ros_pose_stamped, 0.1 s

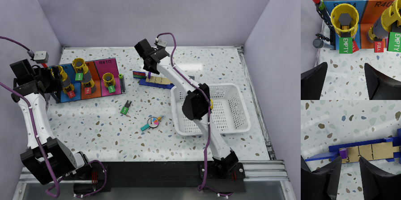R 498 -6 119, 64 -16 -75, -34 -94 -9, 31. L 328 435 233, 76 10 -65, 12 -99 0, 69. Camera -165 19 967, 49 -1 -87, -1 -100 0
right_pose: {position: {x: 0.4978, y: -0.0056, z: 0.1191}, orientation: {x: 0.919, y: -0.177, z: 0.351, w: 0.018}}
right_gripper: {position: 0.0311}
left_pose: {position: {x: 0.3277, y: 0.4355, z: 0.2333}, orientation: {x: -0.905, y: -0.056, z: -0.420, w: 0.027}}
left_gripper: {position: 0.0685}

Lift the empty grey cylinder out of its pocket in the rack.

right_pose: {position: {x: 0.4818, y: -0.0193, z: 0.1332}, orientation: {x: 0.918, y: -0.227, z: 0.326, w: -0.002}}
right_gripper: {position: 0.0369}
left_pose: {position: {x: 0.2908, y: 0.4088, z: 0.2175}, orientation: {x: -0.908, y: -0.018, z: -0.419, w: -0.001}}
left_gripper: {position: 0.0688}
